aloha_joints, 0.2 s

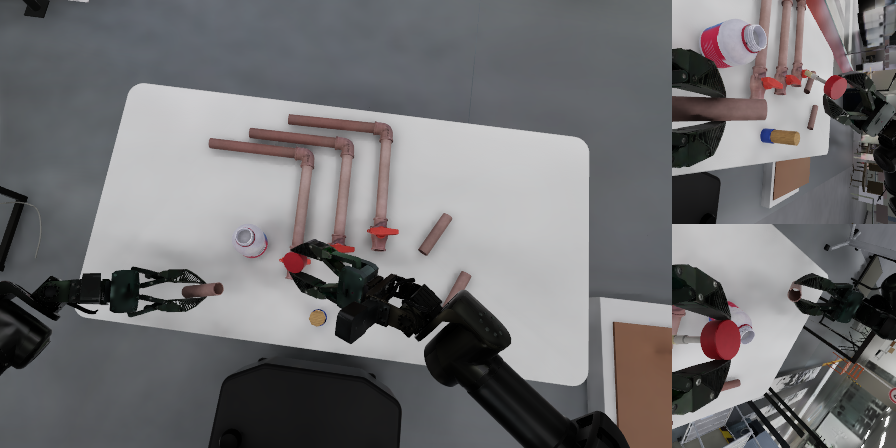R joints -42 -48 63 -108 -11 1 28, 439 49 189, 25 88 -40, 85 1 53, 42. L joints -29 76 -66 -87 49 -29 -51, 359 239 113, 16 -89 -42, -98 -18 0, 25. Camera 358 -42 964, 20 3 -98, 14 -99 0
[-0.500, 1.320, -1.160, -1.518, 0.848, -0.503, -0.887, 0.26, -0.725, -0.831, 1.099, -1.892, -0.198, 0.022, 0.486, 0.44]

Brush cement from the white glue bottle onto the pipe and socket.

[-0.500, 1.320, -1.160, -1.518, 0.848, -0.503, -0.887, 0.00, -0.698, -0.758, 1.072, -1.935, -0.294, 0.161, 0.400, 0.00]
